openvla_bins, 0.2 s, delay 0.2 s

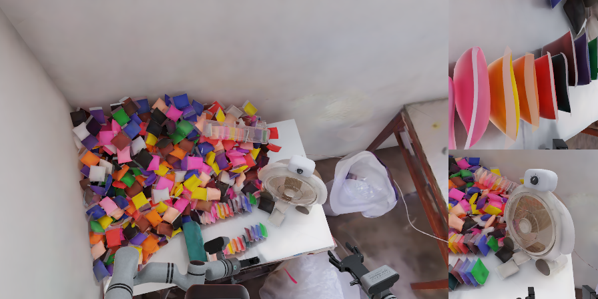R 384 337 1061, -32 -43 84, 92 -34 18, 64. L 126 424 1221, 67 13 73, 70 -43 -57, 0. Camera 1300, 1 -45 -89

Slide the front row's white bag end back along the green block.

128 128 128 128 128 128 255 106 134 124 128 128 129 0
